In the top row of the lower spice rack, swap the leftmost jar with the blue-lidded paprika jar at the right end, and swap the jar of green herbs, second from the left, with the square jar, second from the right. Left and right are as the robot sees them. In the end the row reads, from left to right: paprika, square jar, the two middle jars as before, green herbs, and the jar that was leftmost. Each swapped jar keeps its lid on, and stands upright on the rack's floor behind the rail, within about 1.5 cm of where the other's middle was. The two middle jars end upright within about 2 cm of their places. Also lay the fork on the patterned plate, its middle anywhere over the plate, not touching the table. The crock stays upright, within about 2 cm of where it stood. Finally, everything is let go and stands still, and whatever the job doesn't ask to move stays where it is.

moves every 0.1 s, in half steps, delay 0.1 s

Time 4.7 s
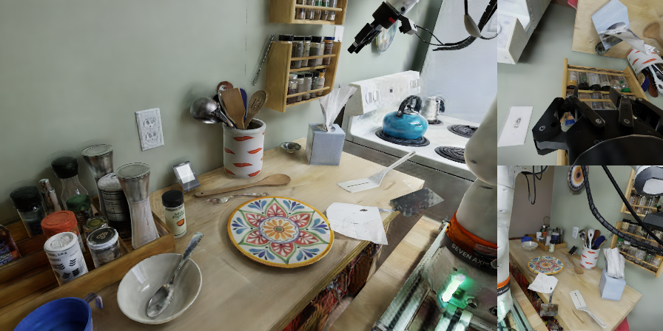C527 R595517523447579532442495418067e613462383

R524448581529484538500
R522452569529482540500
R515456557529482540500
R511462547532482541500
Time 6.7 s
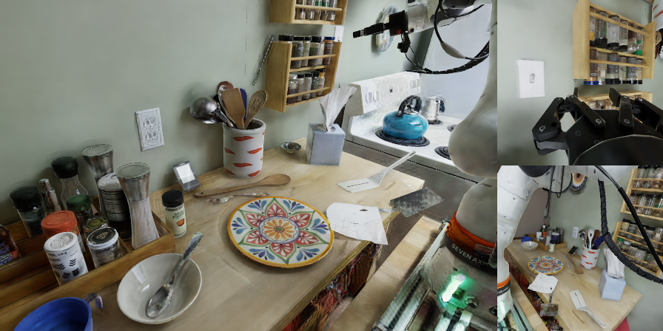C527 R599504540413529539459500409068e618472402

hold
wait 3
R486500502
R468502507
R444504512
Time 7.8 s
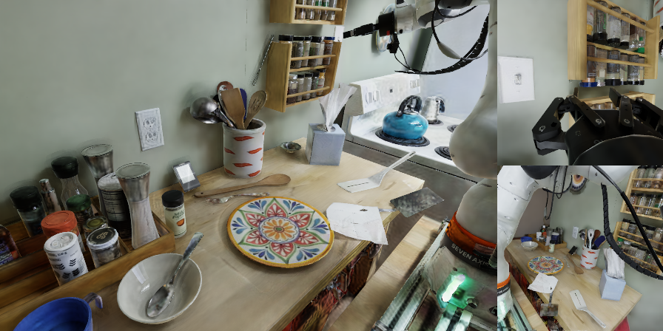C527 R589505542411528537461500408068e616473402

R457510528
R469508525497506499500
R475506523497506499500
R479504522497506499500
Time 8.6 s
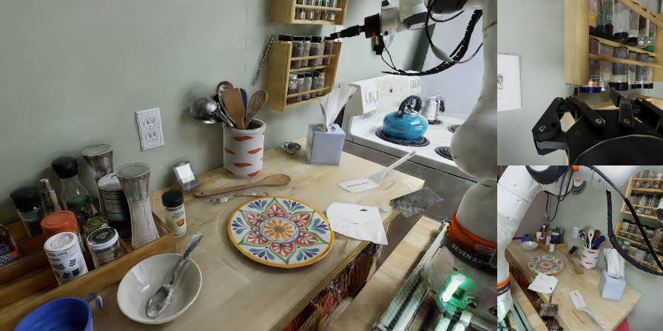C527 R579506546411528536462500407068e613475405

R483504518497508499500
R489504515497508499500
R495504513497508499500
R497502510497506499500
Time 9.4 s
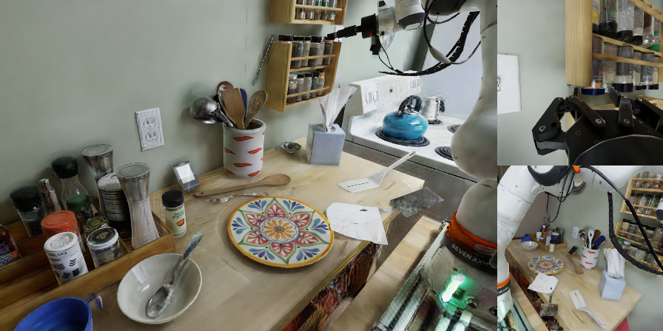C527 R577507548412528538461500408068e612475406

hold
hold
R503500497
R505500496
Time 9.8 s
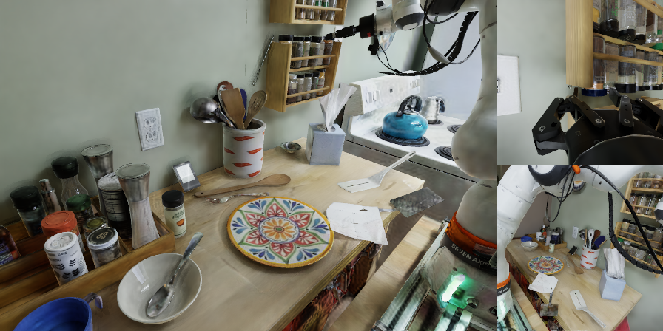C527 R577507548412529539459500409068e612475406

R503500497
R503500497
R503500497
R503500497
R500500496
R500500496
R498500496
R498500496
R498500496
R498500496
R498500496
R498500496
R498500496
R498500496500498500460
R500498496500498500460
R500498496500498500460
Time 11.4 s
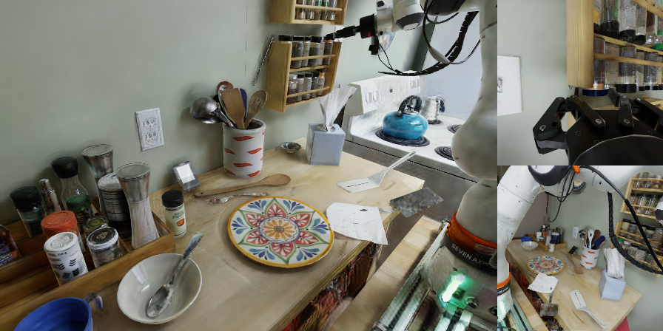C527 R577507548413529539459500409060e612475406

R500498496500498500460
R500498496500500500460
R501498497500500500460
R501498497500500500460
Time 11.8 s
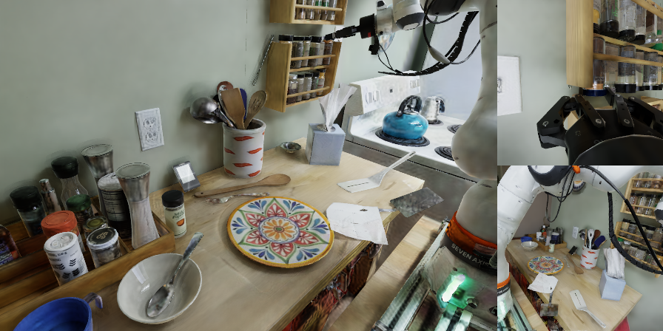C527 R577507548412529539459500409050e612475406

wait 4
R503494497503500503490
R507490495507500508490
R508488493513500512490
R510486492518500517490
R512486493521500520490
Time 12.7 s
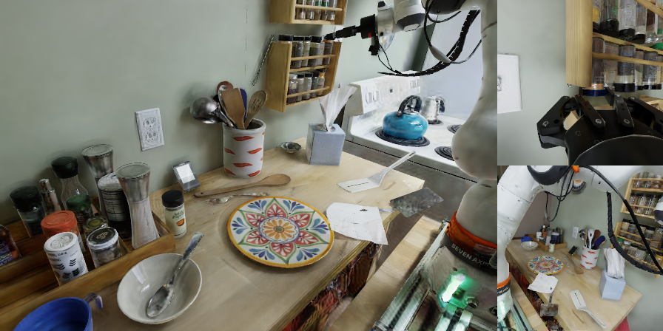C527 R577506548412526540459501409050e612475405

R514486492521500520490
R515486494521500520490
R513486495521500520490
R513486495522502521490
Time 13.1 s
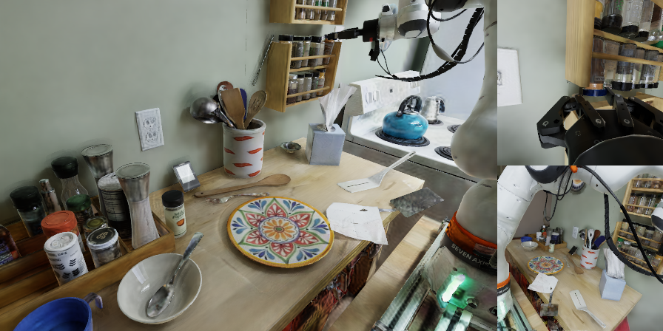C527 R579505546410514541460506409050e613474404

R513486495522502521490
R513488495524502521490
R513488495524502521490
R515488494524502521490
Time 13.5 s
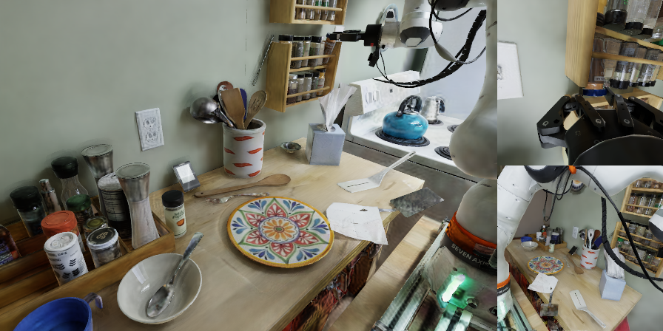C527 R580505544409502541459511409050e614474404

R515488494521502520490
R517488493521502520490
R517490493521502520490
R519492494522504521490
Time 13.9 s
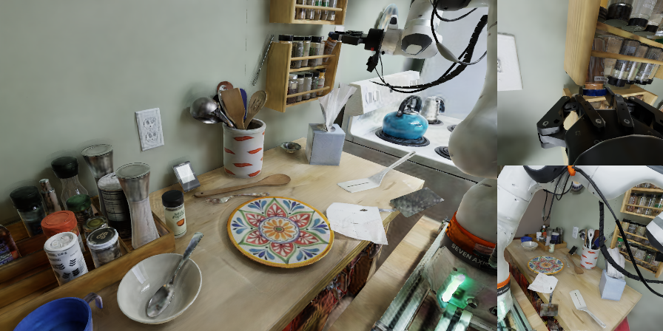C527 R581504542409492541458515410050e615474404

R519494494522504521490
R520494496522504521490
R520496496521502520490
R523496497521502520490
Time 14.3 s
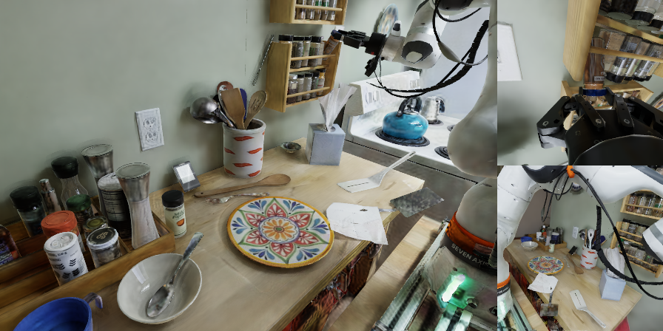C527 R583503539411479540456520412050e617474404

R523496497521502520490
R524490496518502517490
R526486494514502514490
R526478494510502509490
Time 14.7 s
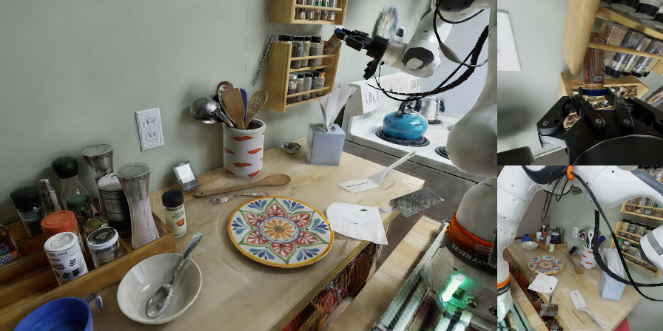C527 R585501537412470538455523414050e618474405

R525472492507502508490
R528470489504504505490
R529468486502504504490
R527474487
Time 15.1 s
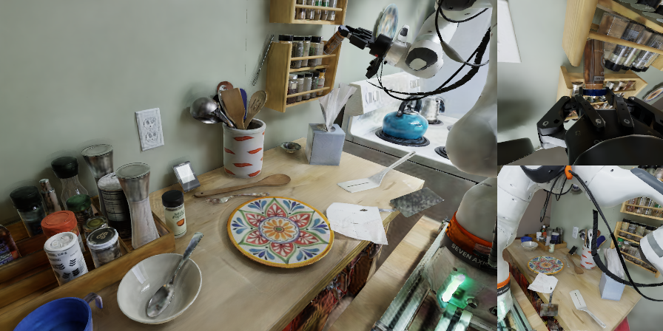C527 R588498534413467537455524414050e619473403

R524482486497504499490
R523492486
R520498490494502496490
R516502498494500496490
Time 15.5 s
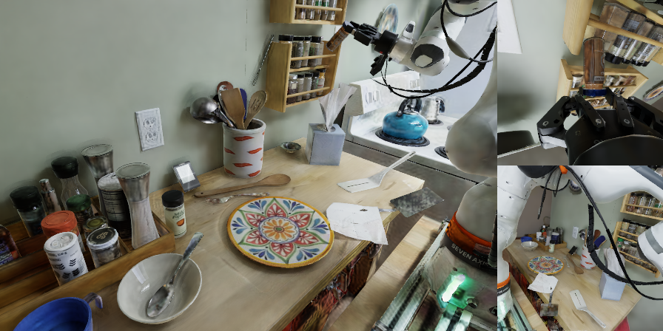C527 R590496532414467537454525415050e619471401

R512502504
R509502507
R508502510
R508502510
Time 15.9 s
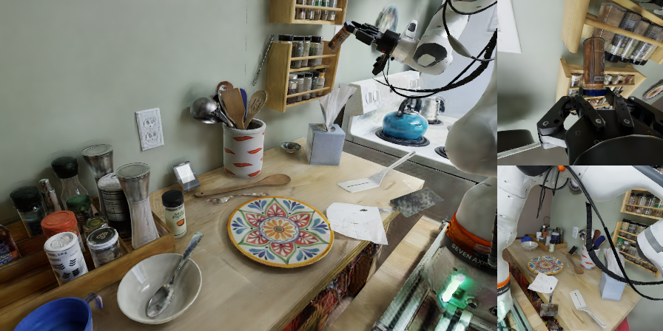C527 R591495531413468537454524414050e620470399

R508502510
R506502510
R504500509
R499500509
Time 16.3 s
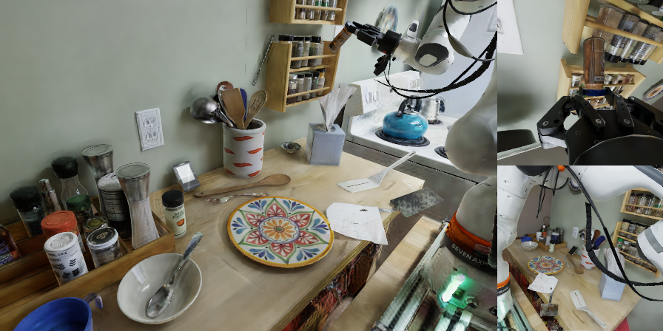C527 R592496531413468538454523414050e620470399

R497498508
R496500506
R498500505
R497502503
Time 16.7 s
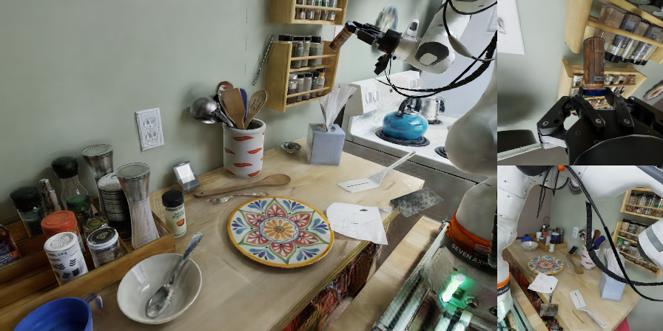C527 R592495531413469538454523414050e620470399

R499504503
R499504503
R501504502
R501504502
R501504502
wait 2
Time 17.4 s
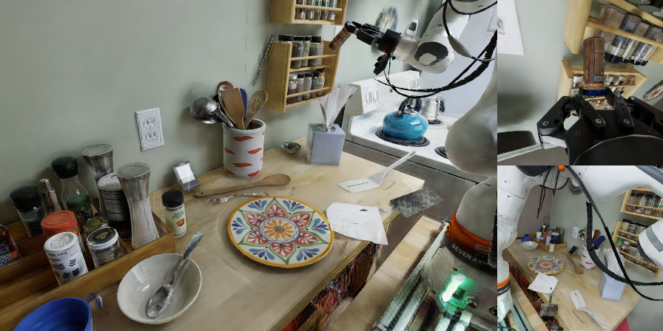C527 R592496532413469538454523414050e620471400

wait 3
R506498489500502494490
R512498478497502488490
R519506456492502481490
R523508434491502478490
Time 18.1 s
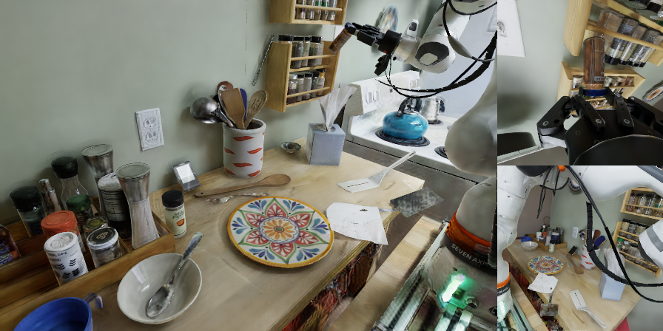C527 R593497531411473538456524414050e621470398

R523514413489502479490
R519520399486502482490
R513528389485500485490
R507536385485498485490
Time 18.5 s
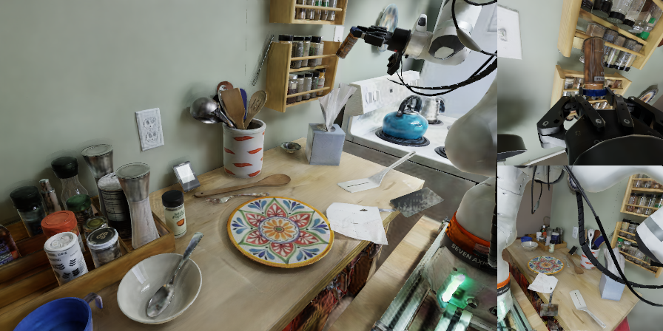C527 R596501522408486537460525412050e621466392

R502538384486498486490
R499540386487496488490
R497542387487496490490
R494544386489496489490
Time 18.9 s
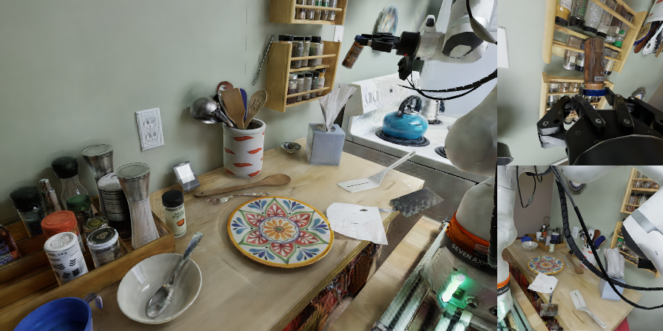C527 R596507510406496535465523409050e622462384

R495532409493498492490
R491532409493496494490
R487536406495494493490
R484544398494494491490
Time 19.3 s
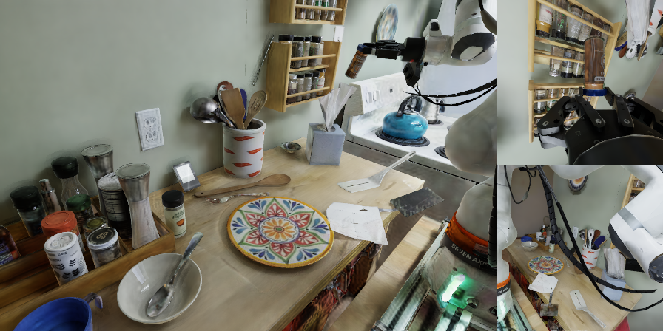C527 R596513499405503531470519406050e622460377

R489534414496496495490
R484534414496496495490
R481536411496494495490
R476544404495492493490
